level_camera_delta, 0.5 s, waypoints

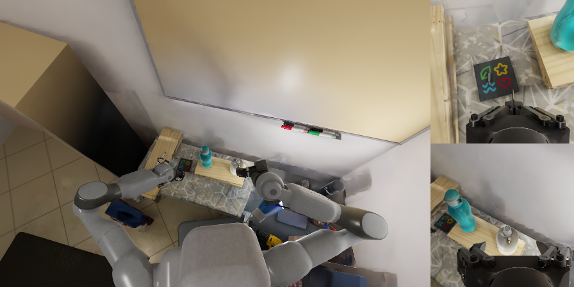R 135 984 353, -15 82 55, 96 0 26, 89. L -221 1289 420, 20 92 35, 88 -1 -48, 1. Camera 1342, -1 90 43, 100 2 0

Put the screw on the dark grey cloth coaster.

L498515541500499501499
